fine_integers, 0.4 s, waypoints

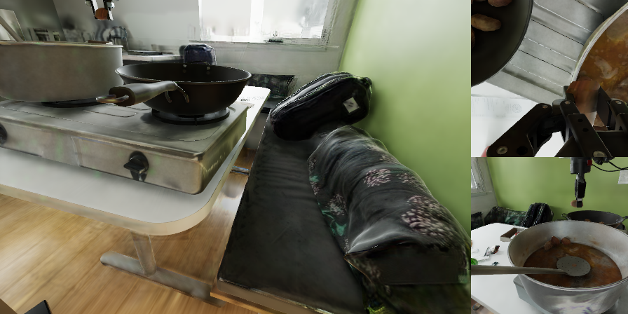R 555 200 348, 0 -3 -100, -70 71 -3, 28. Camera 259 -478 287, 71 50 -50, 60 -80 5
55463,19994,34801,11862,-28997,485,2814

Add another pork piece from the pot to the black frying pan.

54933,3823,30016,14289,-27857,44,39
